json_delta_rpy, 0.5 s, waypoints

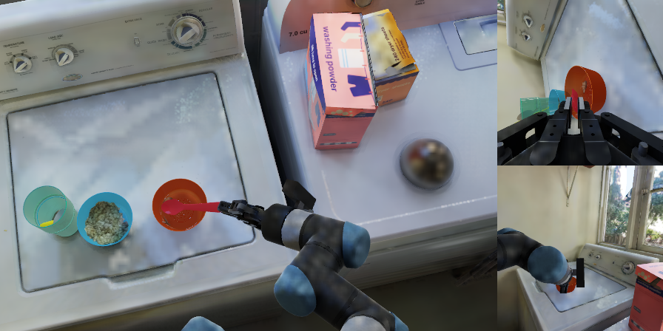R 494 -37 122, 52 71 -48, -20 -44 -87, 7. Camera 151 -12 1274, 35 -7 -94, -19 -98 0

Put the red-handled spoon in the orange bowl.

{"arm": {"position": {"x": 0.3, "y": 3.4, "z": -30.1}, "rotation": {"roll": -0.3, "pitch": 0.4, "yaw": -0.1}, "grip": 0.26}}
